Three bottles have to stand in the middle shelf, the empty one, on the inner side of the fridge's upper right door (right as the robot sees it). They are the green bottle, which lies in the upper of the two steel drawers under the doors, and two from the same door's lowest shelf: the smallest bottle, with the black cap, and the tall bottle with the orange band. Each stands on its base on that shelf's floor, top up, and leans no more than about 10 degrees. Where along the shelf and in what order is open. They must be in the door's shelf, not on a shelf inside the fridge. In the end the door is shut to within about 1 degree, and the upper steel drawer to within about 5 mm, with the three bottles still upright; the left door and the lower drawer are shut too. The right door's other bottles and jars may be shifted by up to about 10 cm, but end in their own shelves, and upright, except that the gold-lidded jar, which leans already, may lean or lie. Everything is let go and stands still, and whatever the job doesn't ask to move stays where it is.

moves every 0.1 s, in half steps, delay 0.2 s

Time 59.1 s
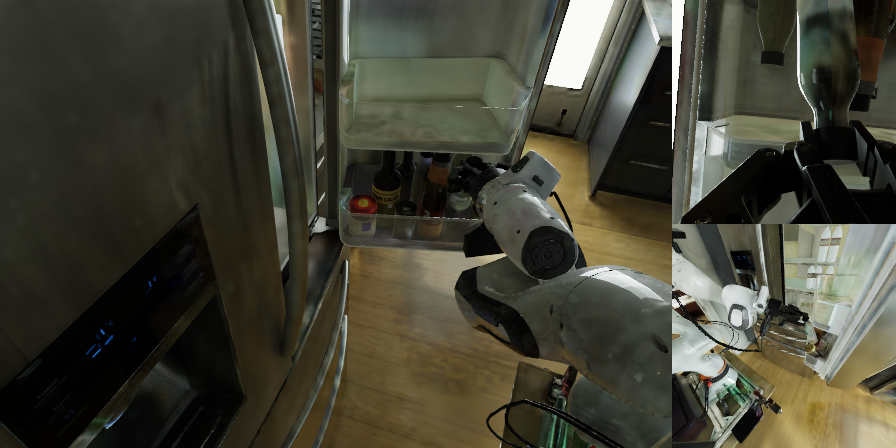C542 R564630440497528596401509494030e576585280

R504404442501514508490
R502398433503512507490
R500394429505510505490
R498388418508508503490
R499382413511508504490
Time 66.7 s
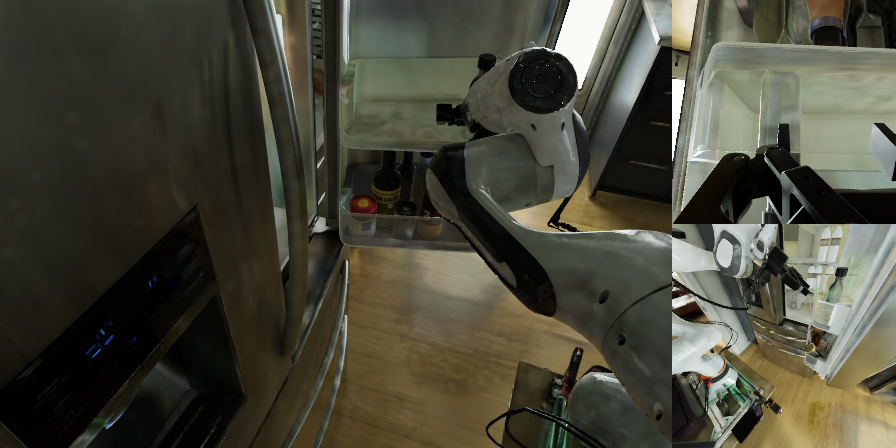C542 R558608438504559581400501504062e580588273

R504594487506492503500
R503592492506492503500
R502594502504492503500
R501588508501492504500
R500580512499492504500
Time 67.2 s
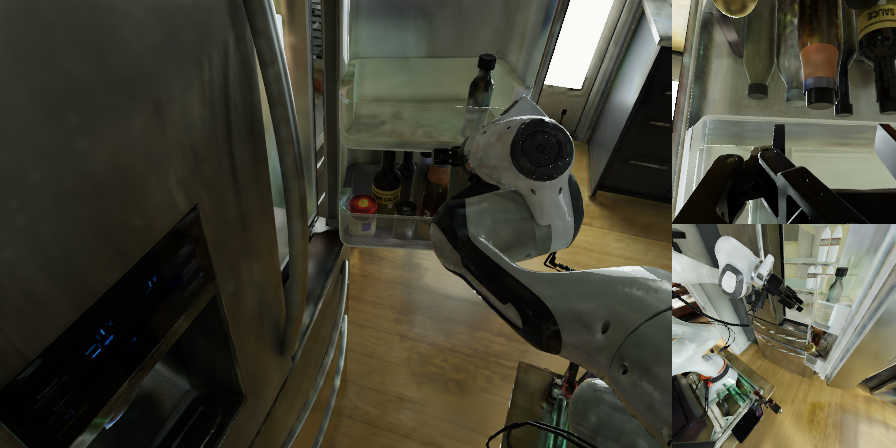C542 R557625435499558582400501498065e584589271

R500568512499494504500
R501546508
R501538508
R503530507
R505528507504498503500
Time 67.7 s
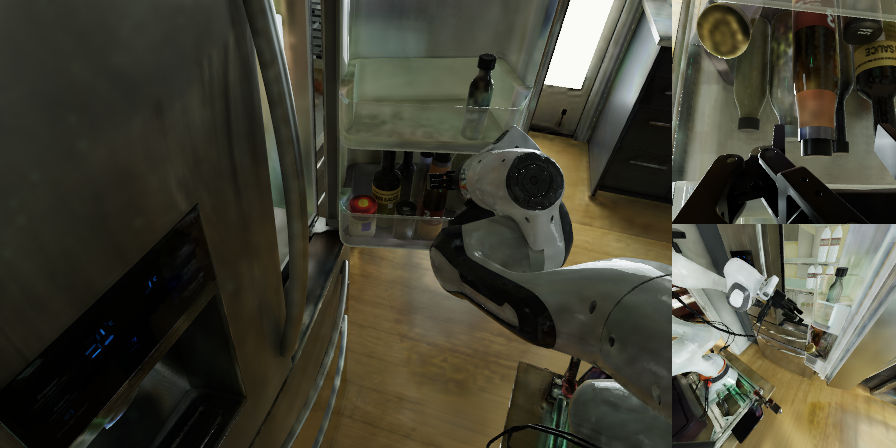C542 R557638436496559580400501494065e585584277

R507526507
R509524508
R509522508502500502500
R511522508
R513520508
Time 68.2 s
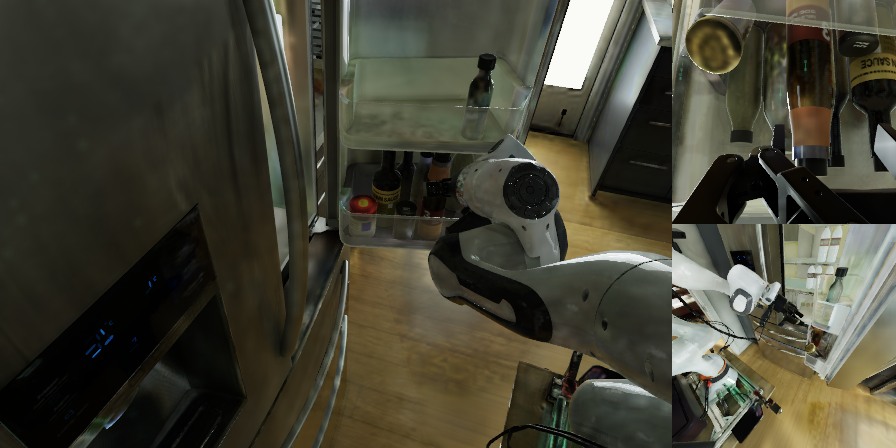C542 R555643437494560580400500492065e586581280

R513514506
R513508504
R515502505
R515500505
R515500505
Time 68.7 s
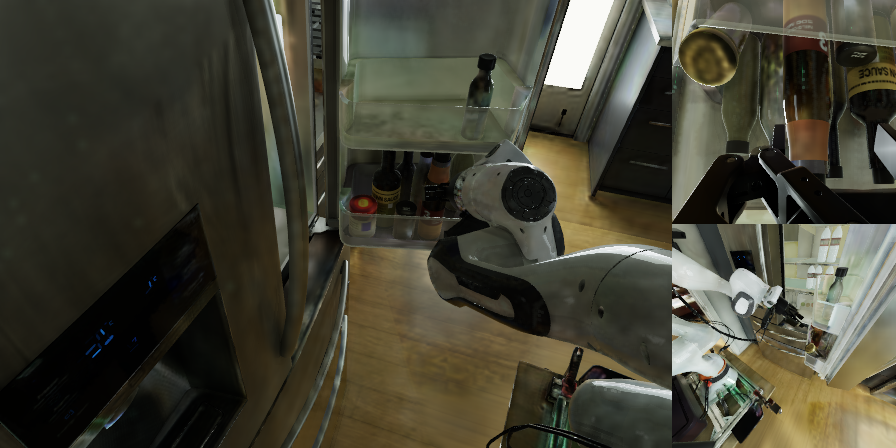C542 R555646438493561579400500491065e586580283

R516500503
R514500502
R510500502
R506498501
R502498498
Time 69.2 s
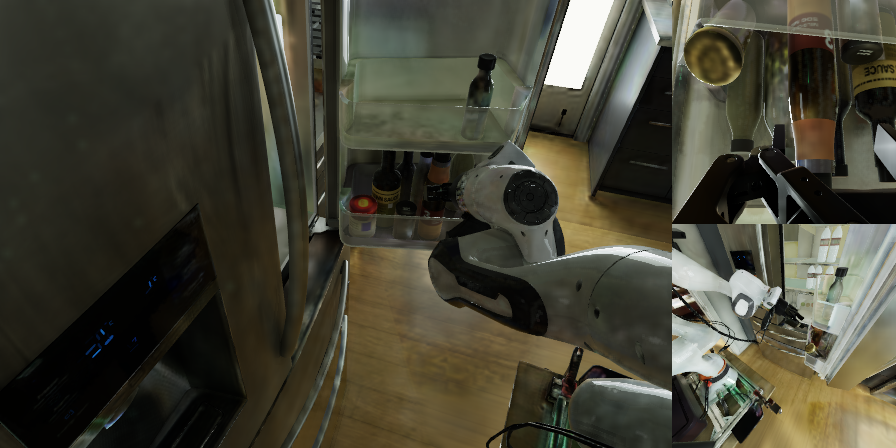C542 R556646438494559580400500493065e585580283

hold
hold
R496514524498498500500
R491528549496498499500
R489534563
R484544580492498501500
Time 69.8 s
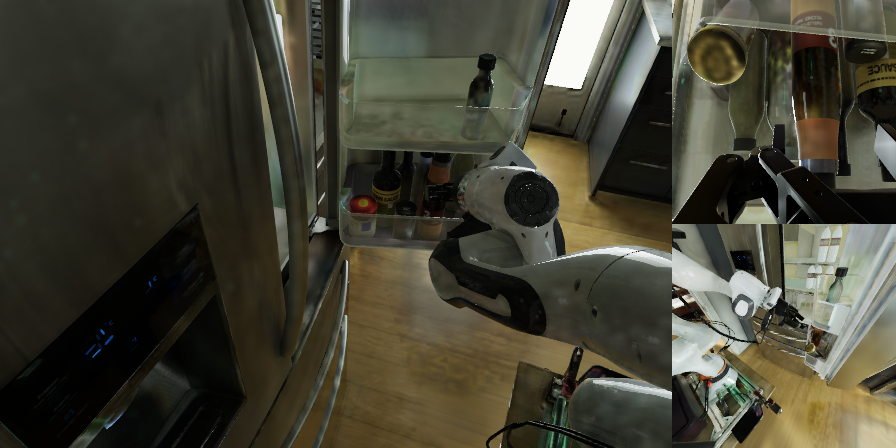C542 R557646439494559581400500493065e584579285

R480548590492498501500
R478546590494498501500
R477540583495496503500
R477534573495498505500
R476524557497498508500
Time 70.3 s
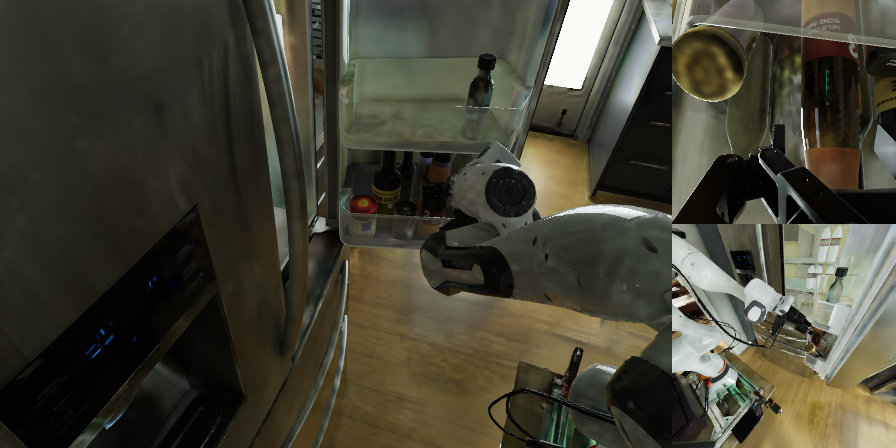C542 R557655451497561579400503494065e578576301

R478516545499498508500
R479506529499498506500
R482500519
R483494513499500506494
R484492509501500504494
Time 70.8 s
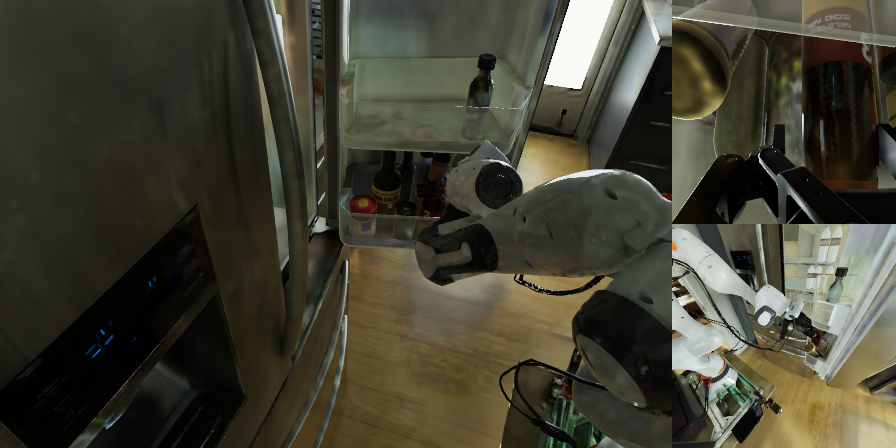C542 R556660458496562578400503493065e576574313

R486492510
R488492508
R492492509
R495494505
R497498504
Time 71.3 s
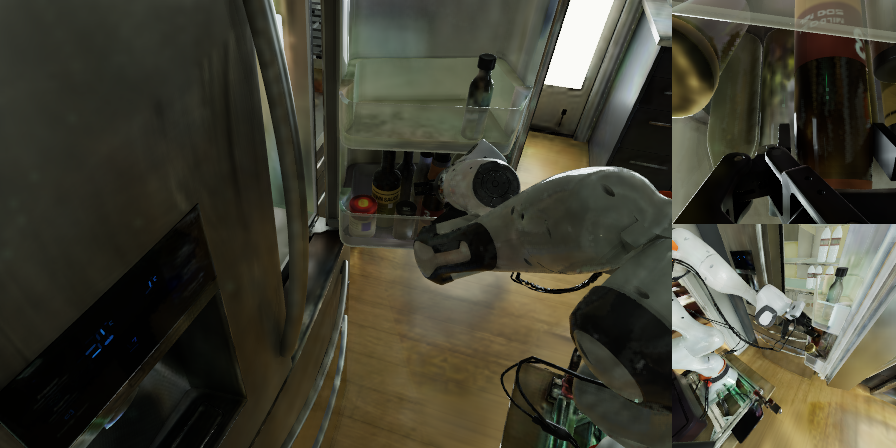C542 R555660459495562578400502492059e576574314

hold
hold
hold
R500500498498500500460
R500500498500500500460
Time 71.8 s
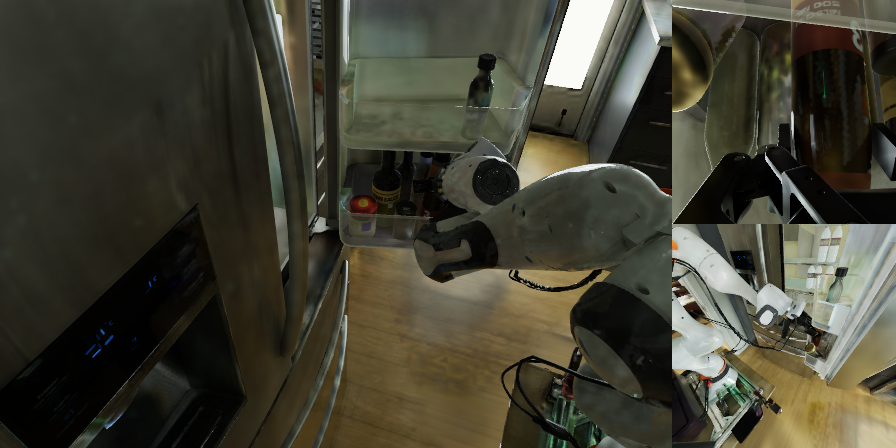C542 R554659460495562579400501493059e576574315

R500500498500500500460
R500500498498500500460
R500500498498500500460
R500500498498500500460
hold
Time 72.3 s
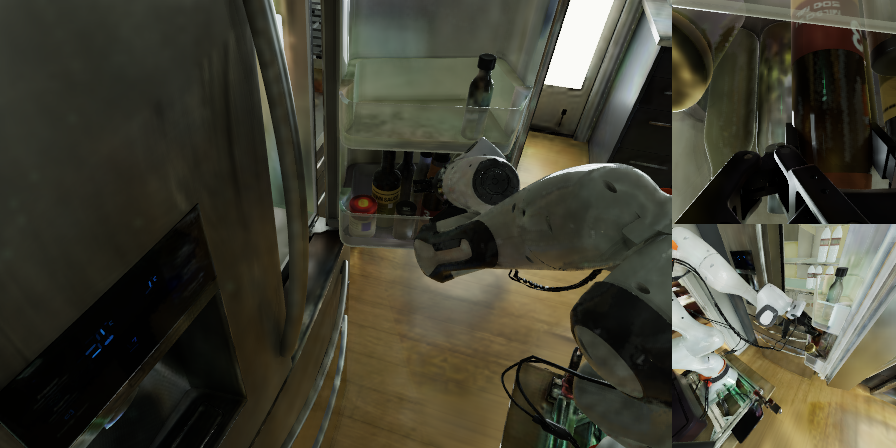C542 R554659460495562579400501493050e576574315

hold
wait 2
R503498492506504499490
R508494489513510498490
R513490482522516500490
R518486477531522499490
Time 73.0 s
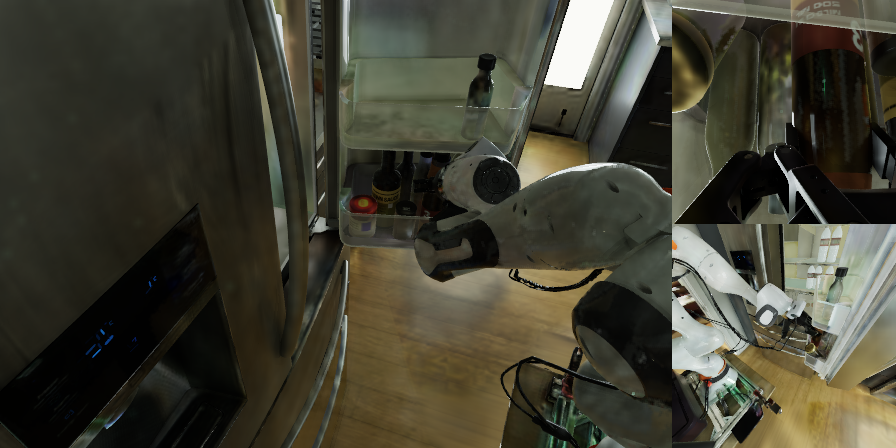C542 R554659460495562578400500493050e576575314

R525484476537524496490
R532482477541526495490
R536480482543526495490
R539478485545524496490
R541472487548522494490
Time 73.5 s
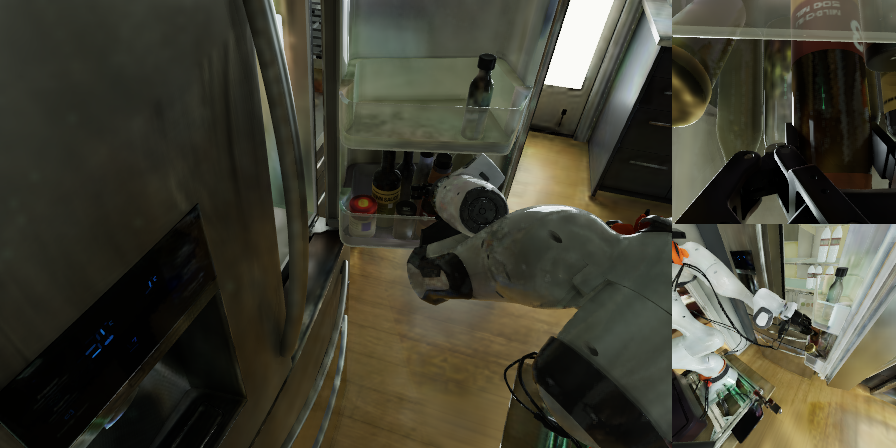C542 R554659456501552585400498502050e565581308

R543468487550522495490
R538450482552520495490
R530434477556516496490
R520412469552512495490
R513396460548508494490
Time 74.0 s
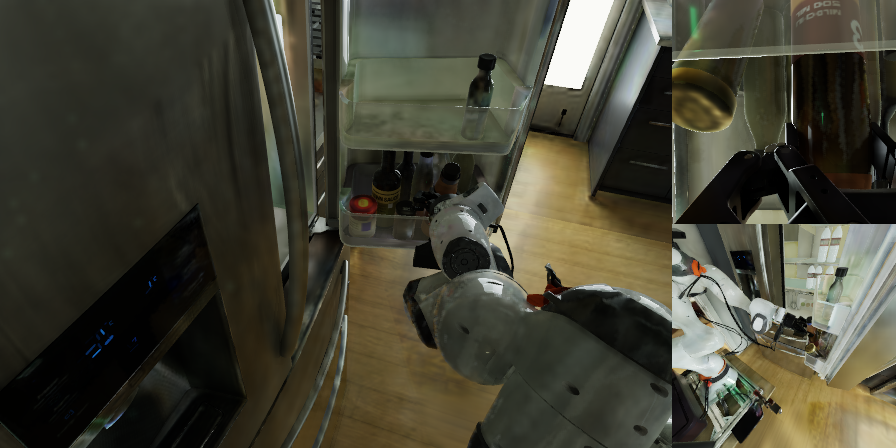C542 R558658452511535593401495514050e551596298

R505386450540506495490
R500382443533504496490e500602386
R499382439527502495490
R499382437525502496490
R499386435521500496490
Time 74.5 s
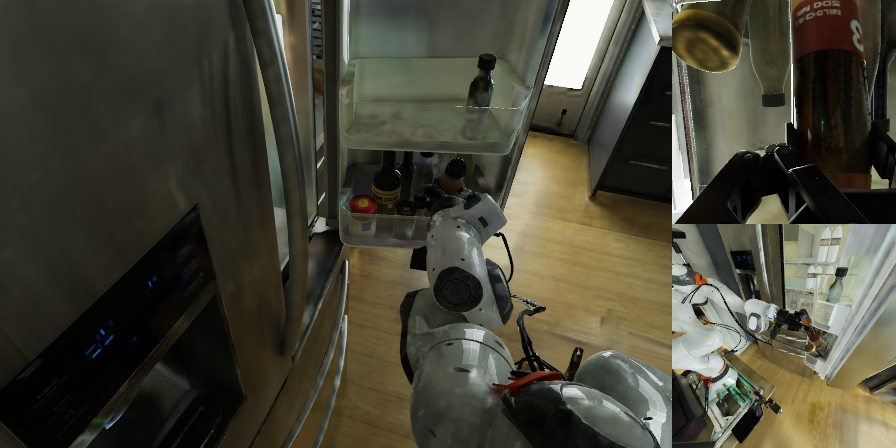C542 R557646445515518597402494516050e546611284

R500388433519500493490
R498386431516498491490
R498384431514498490490
R494380430514496490490
R494380430512496490490
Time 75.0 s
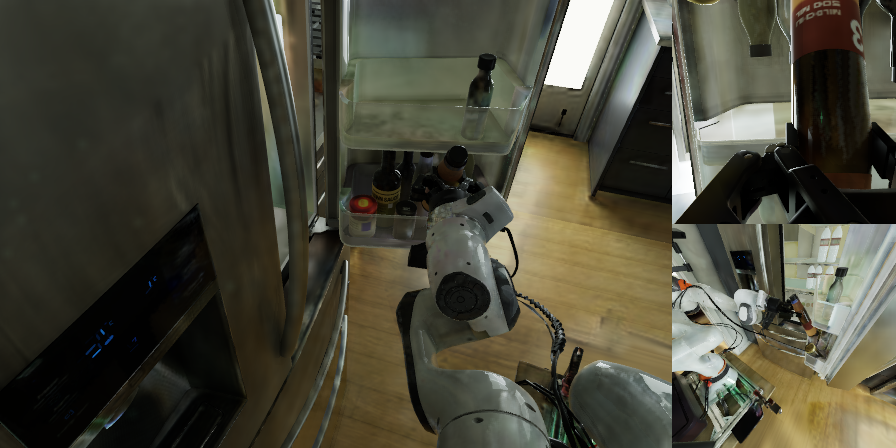C542 R552631434512514598401493513050e555620266

R493378434512496488490
R495378438512498488490
R495380448512500490490e518572467
R494382456512500490490
R490376464512502490490
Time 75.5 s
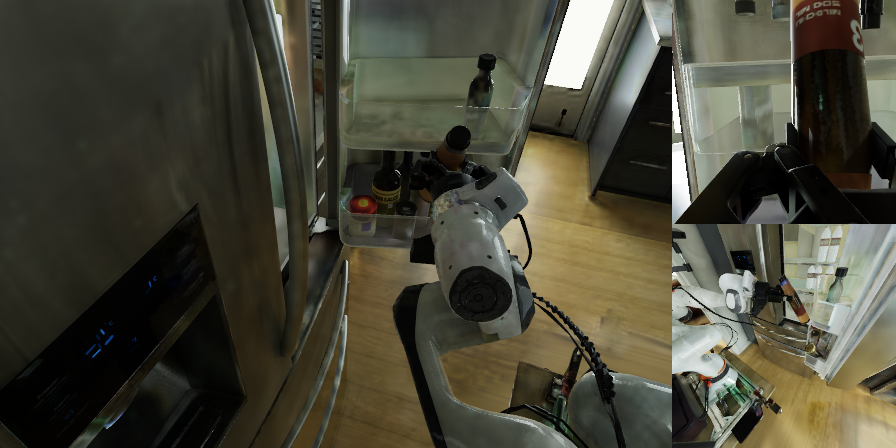C542 R548614423507513599400495508050e566627254

R489370468512504492490
R488364476514504492490
R489358484513506494490
R497390495513506494490
R505424505511508494490e466500522
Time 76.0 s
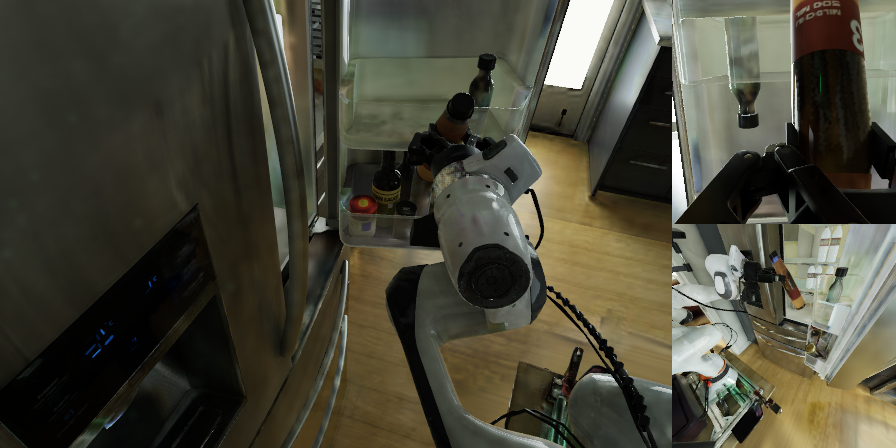C542 R544595415505512599400495506050e569632251

R510456512510508492490e471502517
R512472512507508493490
R510476512507506495490
R510476512507506497490
R508476510507506497490
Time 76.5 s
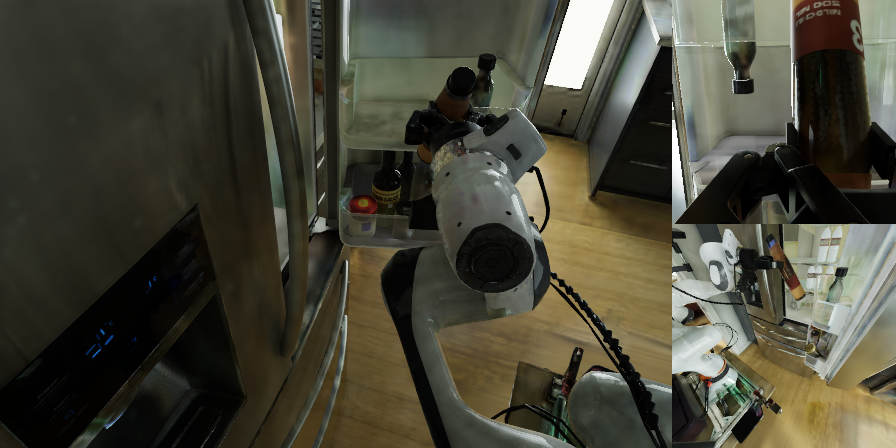C542 R542587414506510599400497506050e567632252

R507480507506504499490
R504486503
R500492498
R499496496
R499498494
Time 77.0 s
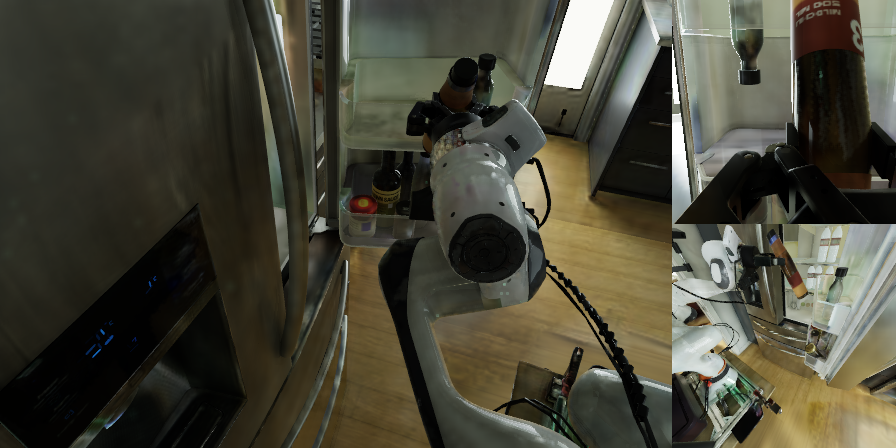C542 R544584416509508599400498509050e564632254

hold
R500504498
R502506498
R502506500
R502506500
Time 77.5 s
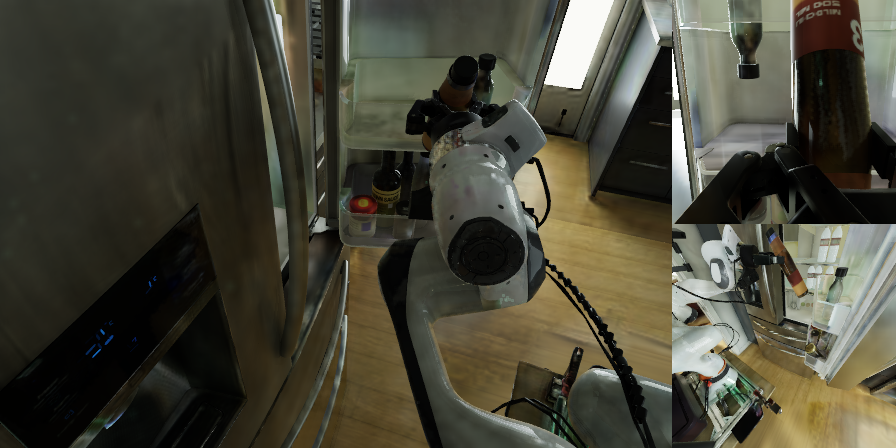C542 R543583415509506599400498509050e564633254

R500506500
R500506498
R498506498
R496504499
hold
hold
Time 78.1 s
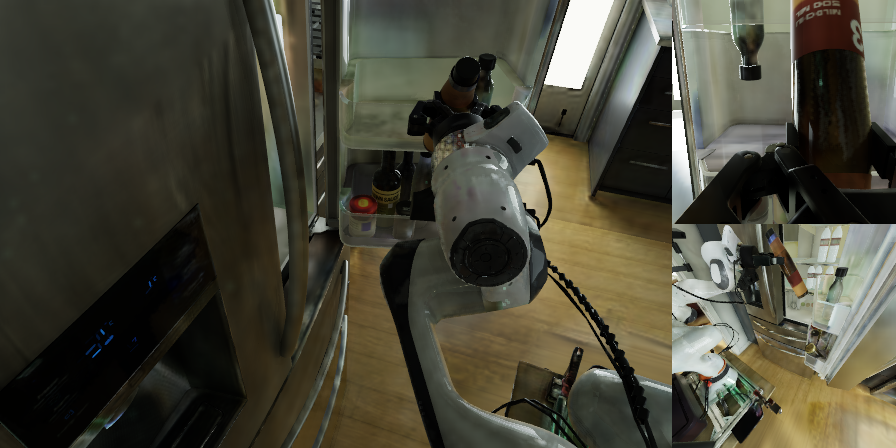C542 R544584415509506599400498509050e564633253

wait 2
R495474505
R490446508504502501490
R488422520506504501490
R488406534506506503490
R492406559505508505490e446436564
R494412580505510505490e439426579
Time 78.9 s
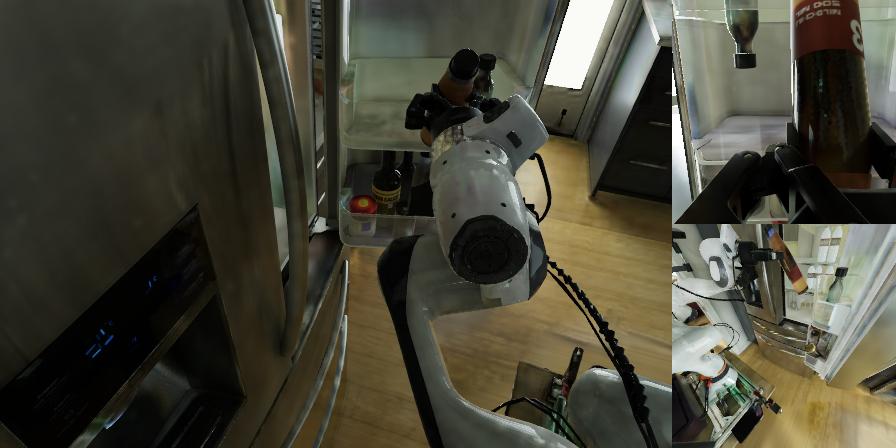C542 R542579415509504600400497509050e563632255

R497432597501510506490
R500448606499510508490
R497476607494510509490
R494498605492510509490
R493524598486510510490
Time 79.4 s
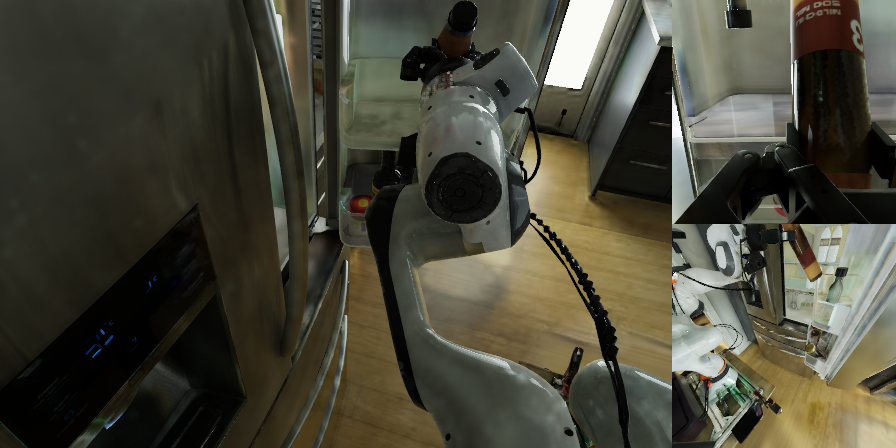C542 R543568427515501599401494515050e554623265

R494540590482510509490
R496548582480508509490
R497554575472508507490
R497558573466506508490
R496552570458502507490
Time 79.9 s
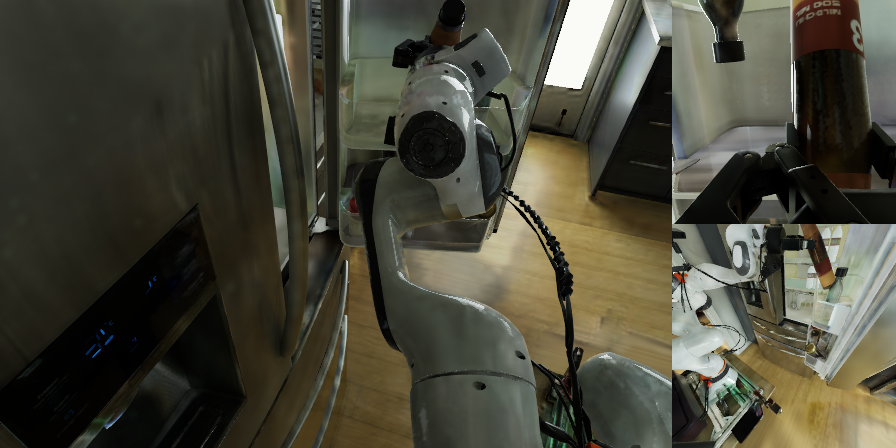C542 R543575442520509597403491521050e547617277

R495542572453498504490
R495526572449492503490
R495512572445486500490
R494504570443482502490
R494500566445478502490
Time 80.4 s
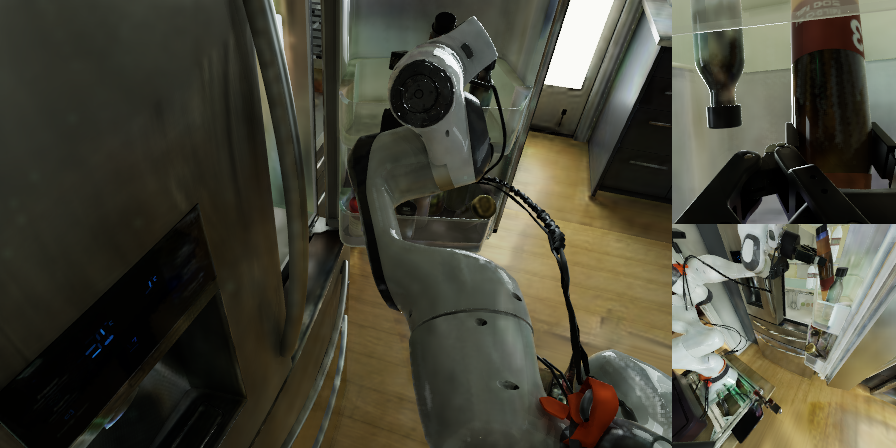C542 R544586453522532592403494525050e548607286

R495504554453480502490
R493514541461480501490
R489520527471486501490
R485524514482490499490
R485516505488494498490
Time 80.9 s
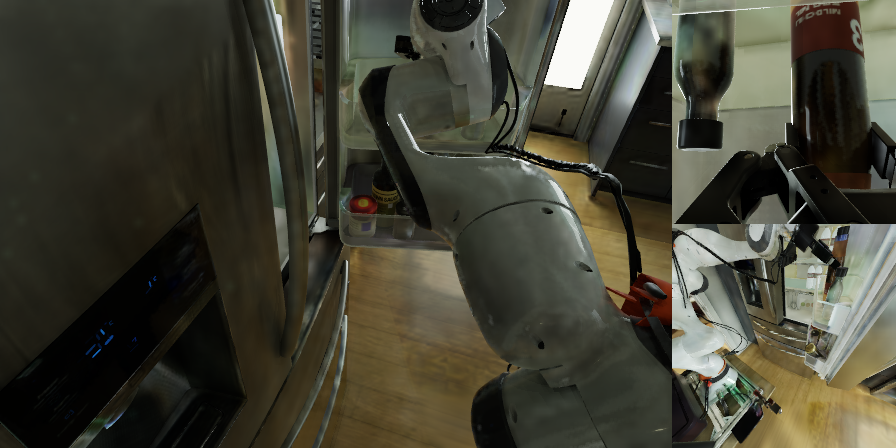C542 R545590462514555582402498518050e556591298

R488510500490496496490
R488510498490496496490
R490510498490496496490
R490510498490496496519
R492510499490498496519
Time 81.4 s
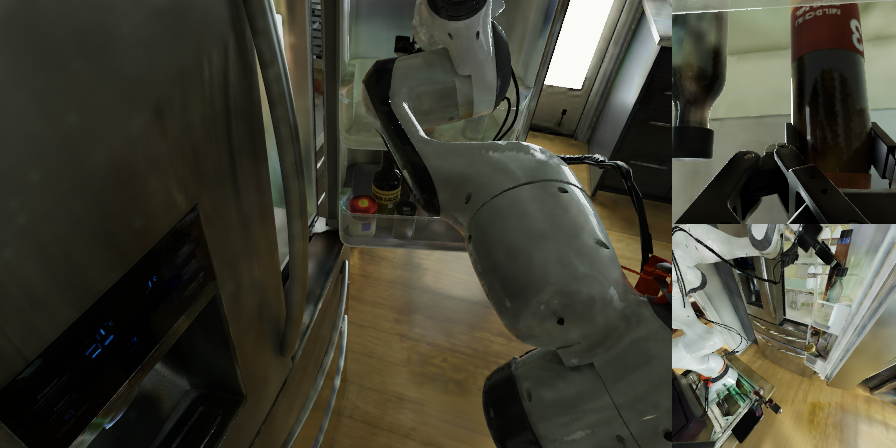C542 R544591464511558581401497516050e558588300

R494510499492498499519
R498510502494498499513
R500510502494500499505
R502510502
R502504500
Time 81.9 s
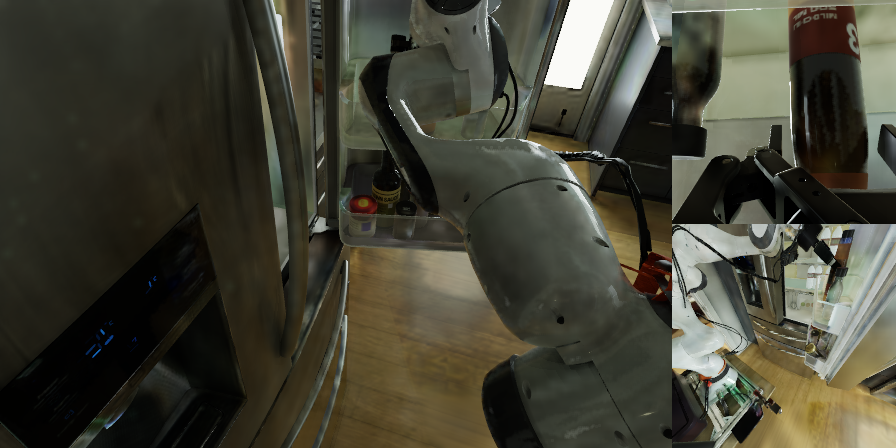C542 R543591463511560579401499514069e558588301

hold
hold
hold
hold
hold
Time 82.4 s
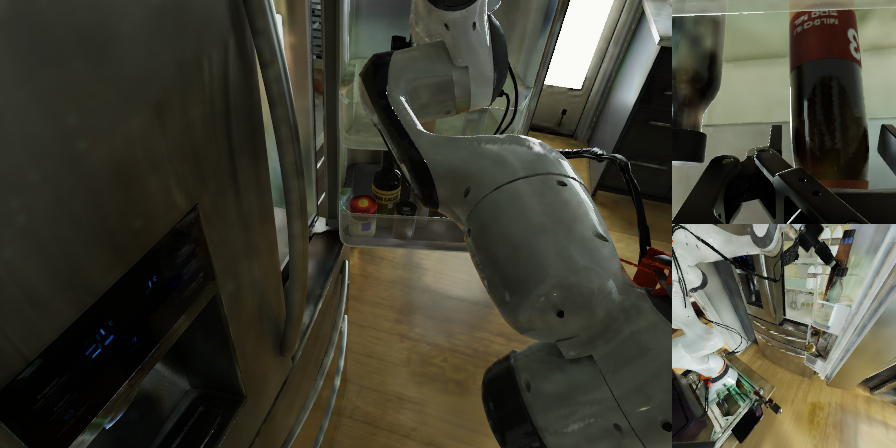C542 R543592464511561578401499514069e559587301

R496498477500498502500
R492494456499496504500
R486502430496492511500
R485510412495488517500
R485530402494484523495
R487546398493480529495
R492552405493482529495
R497554414495484528489
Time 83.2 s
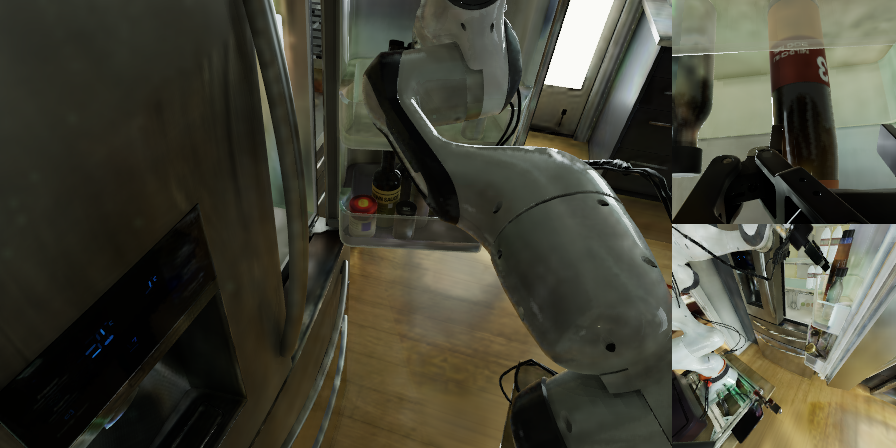C542 R538592453501564577401492508066e564586293

R498550429497486526489
R500544441500488522489
R507530461503492517494
R508524469503496515489
R509522473503496515489
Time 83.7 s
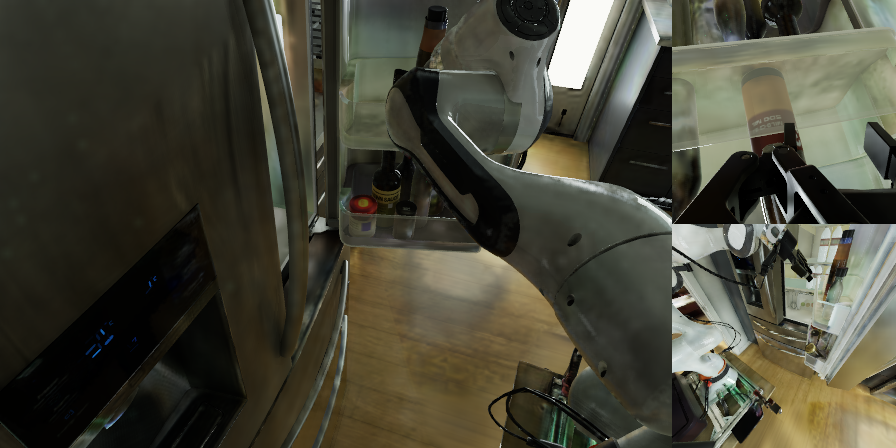C542 R535600440483568571403477498052e573586282

R507520473503496515491
R508520475504496513500
R508518477506498513500
R508516477506498513500
R508516477504498511500
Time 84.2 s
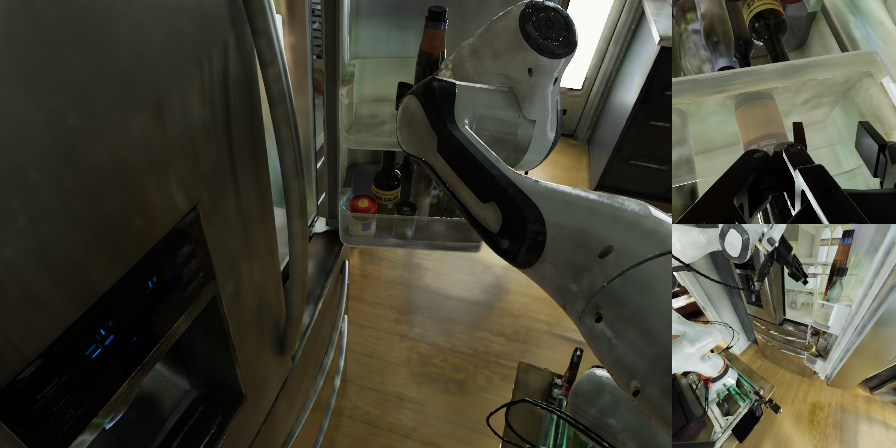C542 R534604436476568569404471495041e576586279

R510516479504498511500
R511512484505498509500
R512508488505500507500
R514506492505502505500
R513504494505502505500
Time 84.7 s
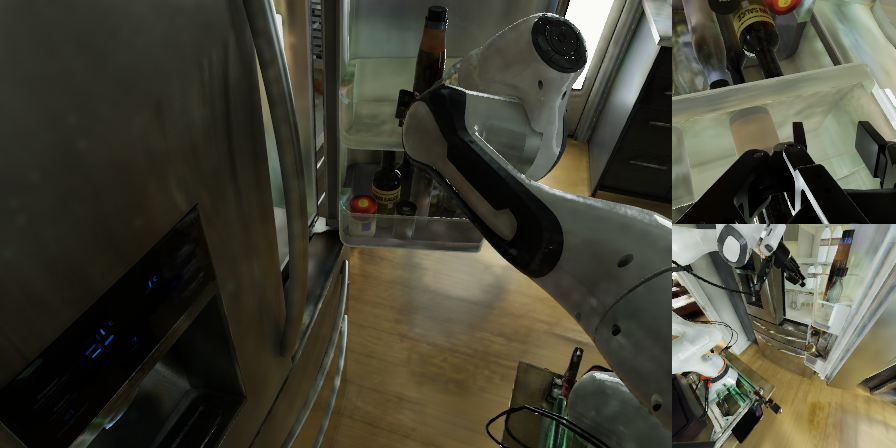C542 R533606433471567568406467493041e579586276

R513504494505502505500
R513504494505502505500
R511504494505502505500
R507504495
R503502496
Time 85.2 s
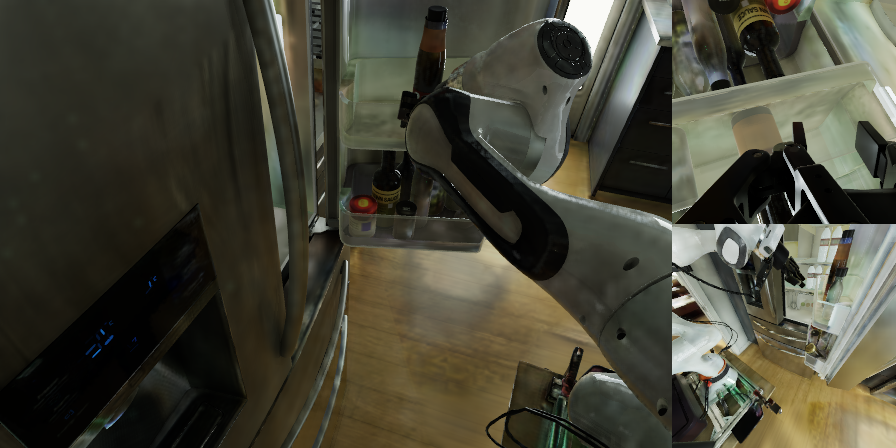C542 R534606433471566569406466493041e580587276

hold
hold
hold
hold
hold
